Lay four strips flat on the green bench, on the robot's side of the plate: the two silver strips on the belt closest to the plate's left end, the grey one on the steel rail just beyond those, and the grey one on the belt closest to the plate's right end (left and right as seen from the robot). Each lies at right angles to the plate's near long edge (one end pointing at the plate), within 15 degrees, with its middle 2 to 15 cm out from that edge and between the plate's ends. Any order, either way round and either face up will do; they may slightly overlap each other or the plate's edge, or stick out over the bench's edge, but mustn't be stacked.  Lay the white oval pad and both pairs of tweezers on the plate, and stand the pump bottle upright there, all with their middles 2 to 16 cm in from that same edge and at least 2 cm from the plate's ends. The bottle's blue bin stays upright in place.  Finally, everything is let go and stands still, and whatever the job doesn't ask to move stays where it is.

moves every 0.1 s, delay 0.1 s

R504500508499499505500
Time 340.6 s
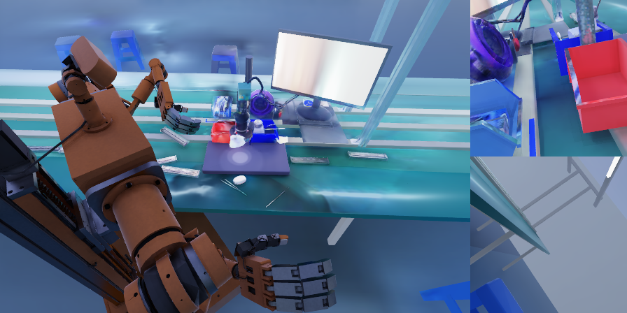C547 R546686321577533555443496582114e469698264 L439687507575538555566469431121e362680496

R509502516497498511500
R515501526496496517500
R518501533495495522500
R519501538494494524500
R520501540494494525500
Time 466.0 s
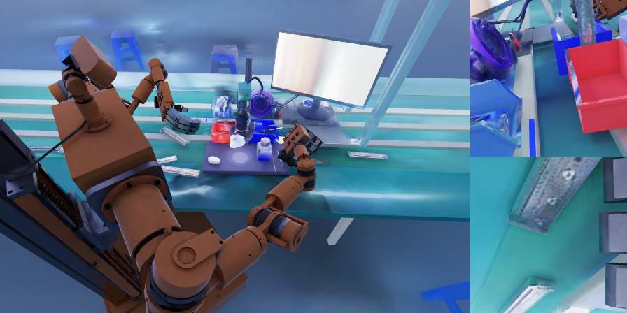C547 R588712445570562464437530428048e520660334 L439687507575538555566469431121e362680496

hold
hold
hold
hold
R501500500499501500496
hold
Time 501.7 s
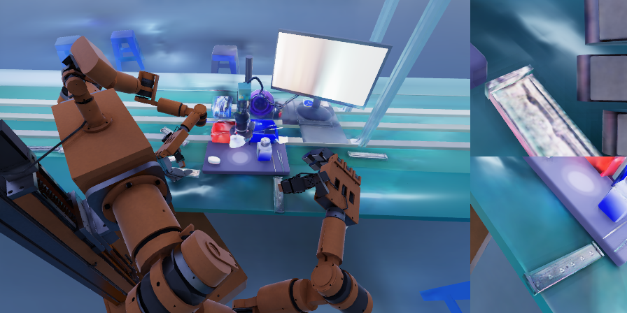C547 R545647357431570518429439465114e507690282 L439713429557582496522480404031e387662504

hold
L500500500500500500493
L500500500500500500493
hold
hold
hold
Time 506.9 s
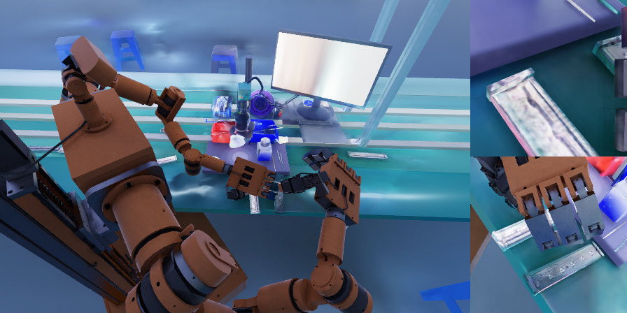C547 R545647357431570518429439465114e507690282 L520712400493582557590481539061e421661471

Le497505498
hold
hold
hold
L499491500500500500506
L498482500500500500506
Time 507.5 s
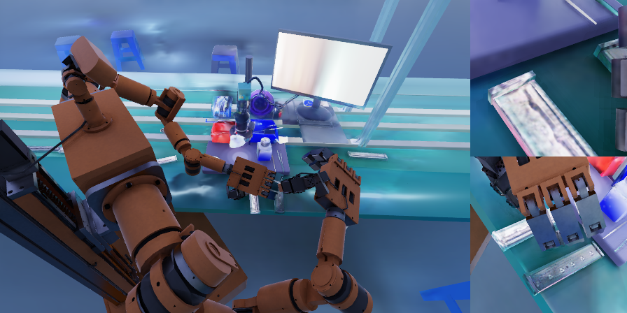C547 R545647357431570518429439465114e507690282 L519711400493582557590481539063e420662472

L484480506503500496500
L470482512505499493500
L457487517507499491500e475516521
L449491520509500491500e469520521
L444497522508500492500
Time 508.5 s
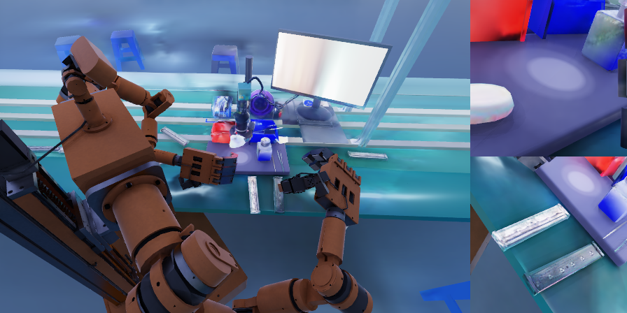C547 R545647357431570518429439465114e507690282 L473702418508567574582453534066e396670490

L448498529500494496500
L449497531498494496500
L451496536497493495500
L453496538495493494500
L457496542494494494500
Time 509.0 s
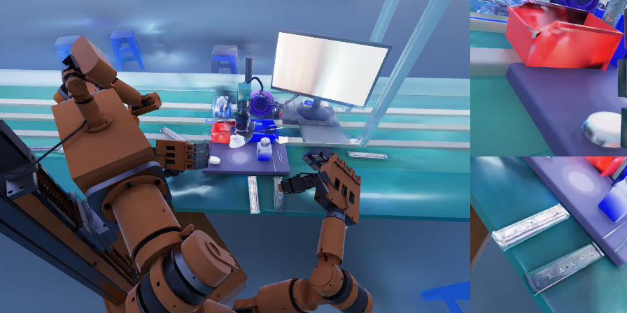C547 R545647357431570518429439465114e507690282 L449700434505569572574449544065e376671500

L459497545492494494500
L462498549491494495500e458463531
L465498551490494496500e458456530
L468499553488492498500
L470499554487491499500
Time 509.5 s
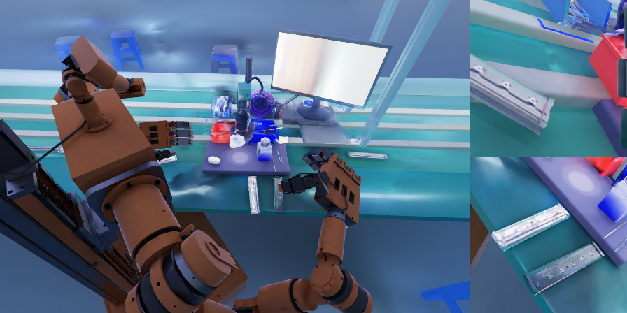C547 R545647357431570518429439465114e507690282 L429700457504582557564454562065e355653515

L473500554486490502500
L475501553486490505500
L479503546488489507500
L482503540490489508500
L486503529491492507500
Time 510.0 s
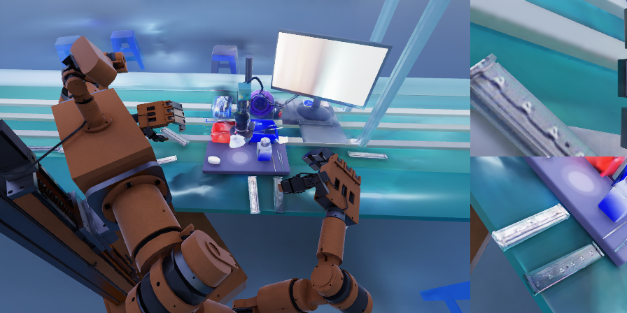C547 R545647357431570518429439465114e507690282 L416701482489594534553477582065e339627522

L490502522494493506500
L495501511497496503500
L499500504e491495496
Le493498497
hold
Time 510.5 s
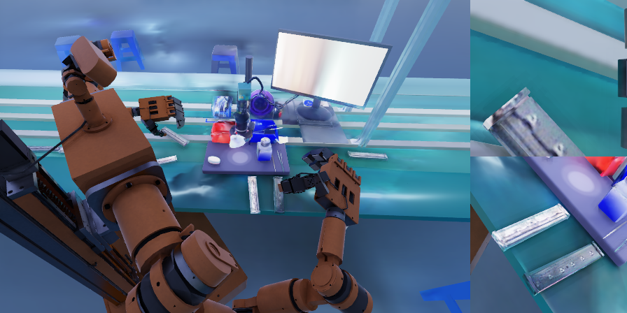C547 R545647357431570518429439465114e507690282 L413702490480595525547487587065e330616520

hold
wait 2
L505503495500501500500
L510506491500503500500
L509510492
L505511496
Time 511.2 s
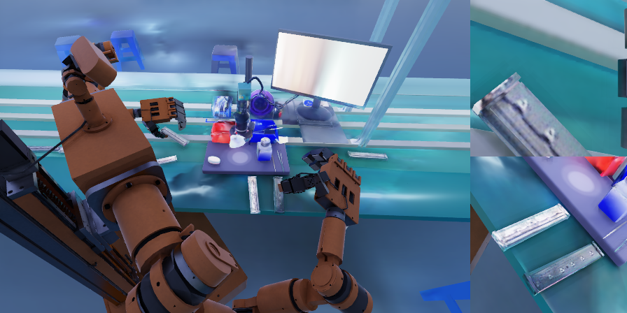C547 R545647357431570518429439465114e507690282 L415703487481595525549487586065e332619521

L502512497
L501511499
L501508501500500500491
L501505502500500500491
L502504503500500500493
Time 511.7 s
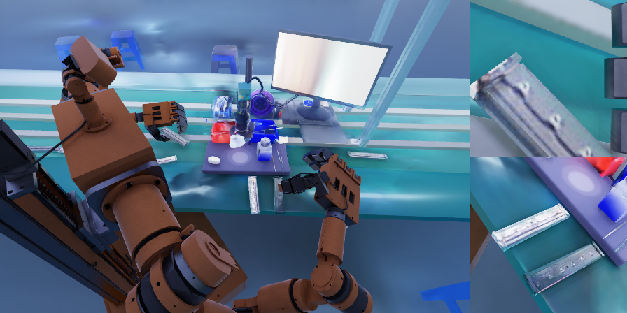C547 R545647357431570518429439465114e507690282 L416708487481595525550487586056e337624522

L503503504500500500490
L503502504
L502502503
L501502503501500501492
L500501503501500501491
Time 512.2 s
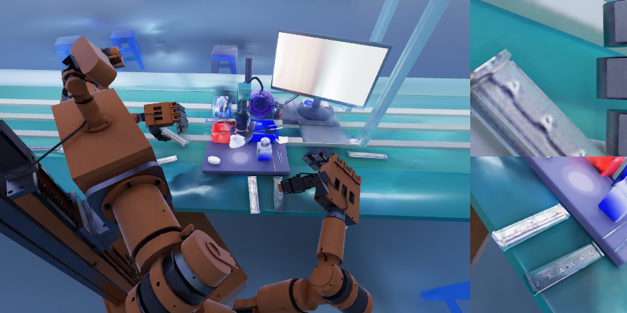C547 R545647357431570518429439465114e507690282 L417709487482596523550488586042e337624522

L500500502502500501494
L500499501501500500492e504500501
hold
hold
hold
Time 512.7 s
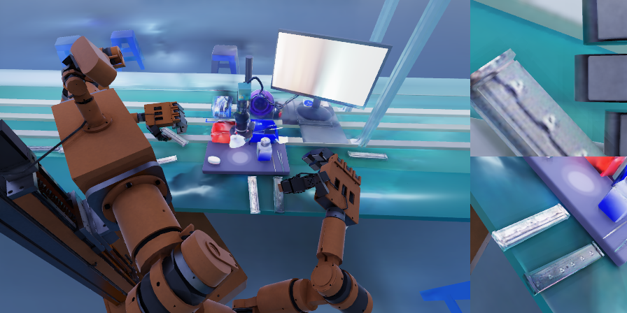C547 R545647357431570518429439465114e507690282 L417709488481595524550488586030e338624522

hold
hold
L500501501501500500494
L500501501500500501494
hold
hold
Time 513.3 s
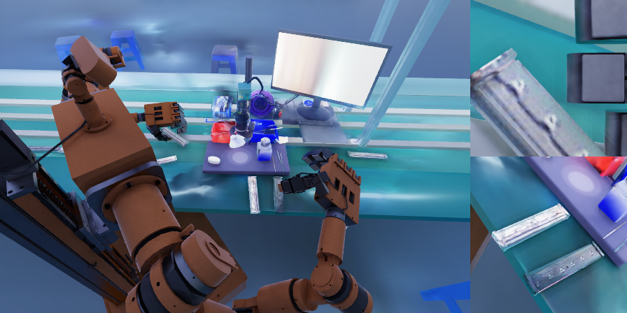C547 R545647357431570518429439465114e507690282 L418709488481595524550488586023e338623522

hold
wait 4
L499497501
L499494501
L500489501
L500485500
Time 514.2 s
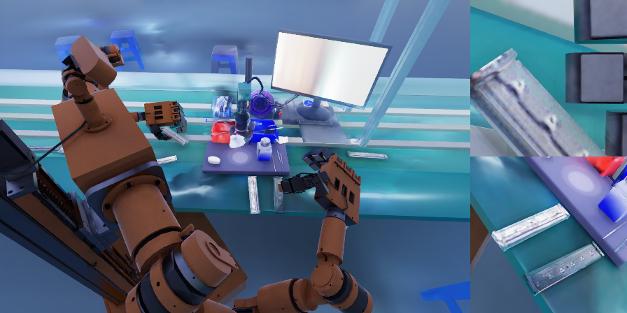C547 R545647357431570518429439465114e507690282 L417708488480595525550488586023e336622522

L500485500
L500487500
L500492501
L501497501e493499497
hold
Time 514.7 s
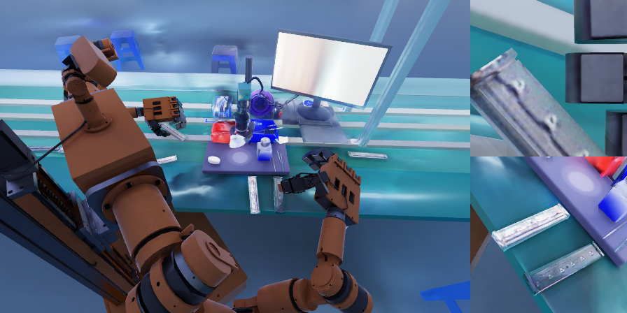C547 R545647357431570518429439465114e507690282 L417702489480595525550488586023e332617521

hold
hold
hold
L504499491502505497500
L509498481503509494500
L516498468503513492500
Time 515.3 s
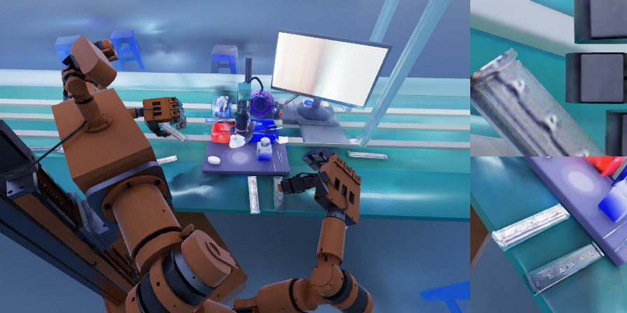C547 R545647357431570518429439465114e507690282 L419701485486595528555484582023e335620521

L521498459503516492500
L525499450502516494500
L528501446502515496500
L530503445501513498500e532537497
L531505445501511499500e532540493
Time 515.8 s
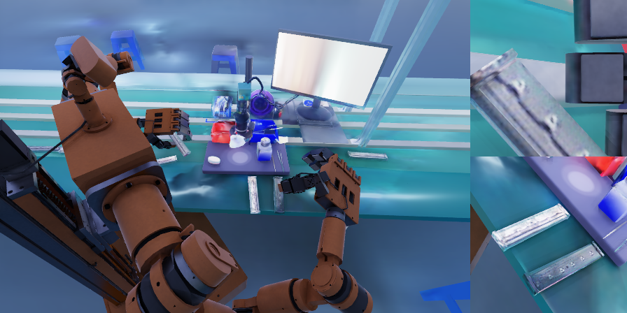C547 R545647357431570518429439465114e507690282 L431701463502594534571474566023e349633522

L531506446501508500500
L532506446501507500500
L533504446502506501500
L534502447502505503500
L536500447502504505500
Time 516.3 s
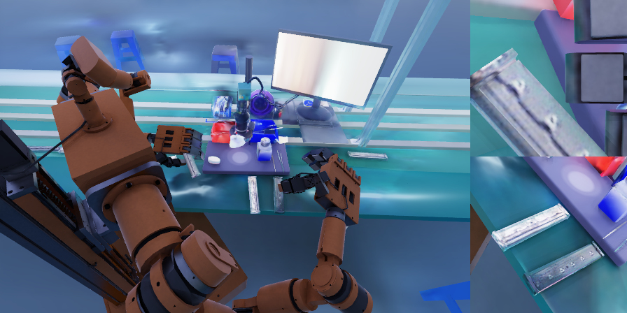C547 R545647357431570518429439465114e507690282 L448704436507592538579472554023e368654514

L536499448503504507500
L537498450501508510500
L539498453499511512500
L541499461498515511500
L541501465496518511500
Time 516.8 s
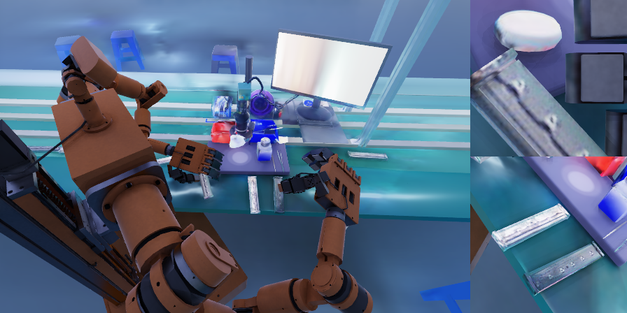C547 R545647357431570518429439465114e507690282 L470704408497592540592486538023e391664500

L538504476495517506500e517481503
L535504483494516502500e499499501
L530510492496511498500
L527512497497507496500
L521514501498503496500
